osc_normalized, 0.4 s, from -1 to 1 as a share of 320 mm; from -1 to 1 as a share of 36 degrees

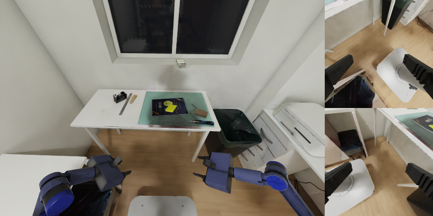R 337 -183 107, 38 67 -64, 89 -46 4, 82. L 331 200 106, 42 -44 -79, -67 -74 6, 82. Base. Camera 131 0 713, 72 1 -69, 1 -100 0

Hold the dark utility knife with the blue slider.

[0.000, 0.000, 0.000, 0.000, 0.000, 0.000, -1.00, 0.000, 0.000, 0.000, 0.000, 0.000, 0.000, -1.00, 0.053, -0.030, 0.000]
